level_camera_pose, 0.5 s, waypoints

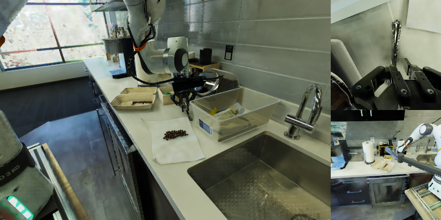R 80 395 765, 11 99 3, -98 11 -15, 24. Camera 418, -2 46 89, 100 5 0
R520599441511599503402511485024

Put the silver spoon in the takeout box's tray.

R522601442514599504402515485000
